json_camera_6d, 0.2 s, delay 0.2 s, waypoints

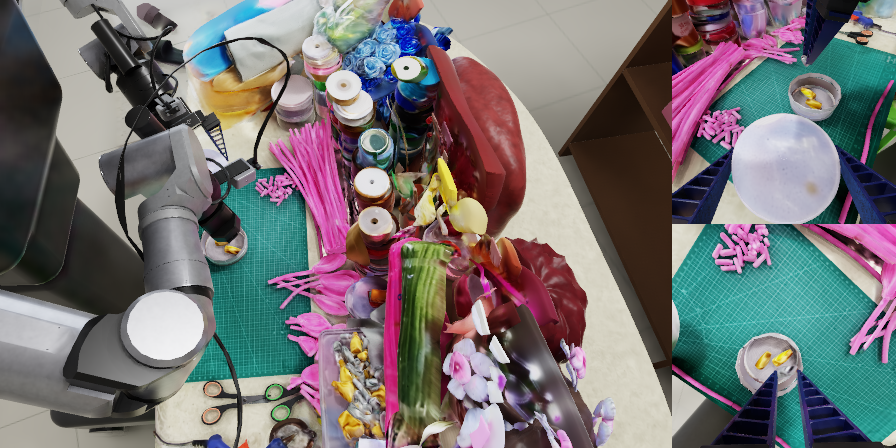R -202 15 877, 16 29 94, 71 63 -32, 21. L -267 -109 945, 55 82 15, -78 57 -26, 97. Camera 886, -2 -44 -90
{"right": {"position": [-0.202, 0.015, 0.877], "rotation": [0.685, -0.722, 0.103, 0.710, 0.629, -0.317], "gripper": 0.021}, "left": {"position": [-0.267, -0.109, 0.945], "rotation": [0.302, -0.028, -0.953, -0.777, 0.572, -0.263], "gripper": 0.097}}

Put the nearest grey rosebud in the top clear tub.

{"right": {"position": [-0.212, 0.013, 0.911], "rotation": [0.638, -0.759, 0.125, 0.755, 0.586, -0.295], "gripper": 0.014}, "left": {"position": [-0.267, -0.109, 0.945], "rotation": [0.307, -0.031, -0.951, -0.772, 0.576, -0.268], "gripper": 0.057}}
